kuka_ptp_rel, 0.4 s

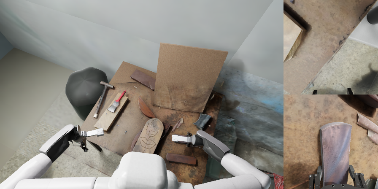R joints 54 73 -92 -108 4 37 35, 354 -319 28, 25 -2 -97, 97 -7 25, 60. L joints -95 94 123 -116 -10 39 -57, 258 398 97, 0 0 -100, -94 -34 0, 69. Camera 18 25 1260, 49 1 -87, 7 -100 2

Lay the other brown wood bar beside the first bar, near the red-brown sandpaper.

R: PTP_REL {A1 -0.25, A2 0.03, A3 0.28, A4 -0.04, A5 -0.05, A6 0.10, A7 0.04}
R: GRIP(70.4)
L: GRIP(70.2)
